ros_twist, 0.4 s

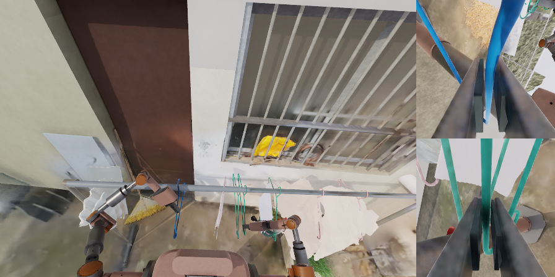R 327 -270 1320, 17 69 -70, 31 -71 -63, 7. L 367 148 1443, -39 -64 -66, -4 -70 71, 7. Camera -49 -1 2470, 71 -2 -71, 1 -100 4

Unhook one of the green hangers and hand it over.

right_twist: {linear: {x: 0.000, y: 0.000, z: 0.000}, angular: {x: 0.00, y: 0.00, z: 0.00}}
right_gripper: {position: 0.000}
left_twist: {linear: {x: 0.007, y: 0.001, z: -0.054}, angular: {x: 0.00, y: -0.25, z: 0.00}}
left_gripper: {position: 0.000}
